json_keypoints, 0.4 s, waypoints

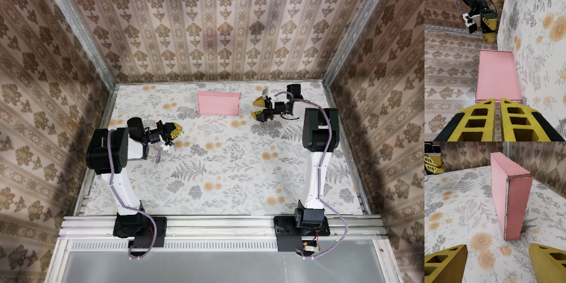R 503 -164 88, 20 94 -26, 97 -23 -8, 59. L 386 171 109, 41 -90 -13, -19 5 -98, 0. Camera -169 0 946, 50 3 -86, 0 -100 -3
{"right": {"points": [478.3, -276.9, 119.2, 464.4, -154.5, 91.0, 541.3, -172.8, 84.9]}, "left": {"points": [336.7, 279.0, 123.8, 384.1, 171.1, 98.8, 387.9, 170.1, 118.4]}}

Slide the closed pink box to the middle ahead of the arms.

{"right": {"points": [457.3, -288.5, 117.0, 452.2, -165.1, 89.3, 528.5, -189.7, 82.7]}, "left": {"points": [336.7, 279.0, 123.8, 384.0, 171.1, 98.8, 387.9, 170.1, 118.3]}}
